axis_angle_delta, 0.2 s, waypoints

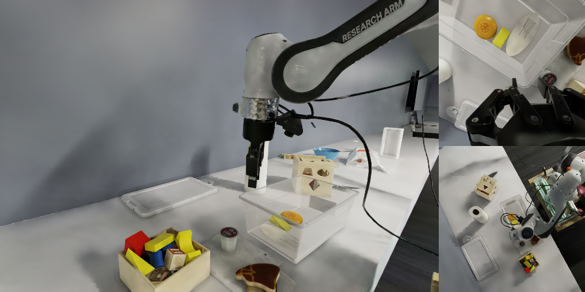R 471 156 167, 11 -9 -99, -49 86 -13, 44. Camera 135 594 359, 72 -67 -19, -67 -74 3

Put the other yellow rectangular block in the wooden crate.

position: -1.8 -7.9 -1.0; rotation: 0.02 -0.06 -1.00 22.3; gripper: 4.4
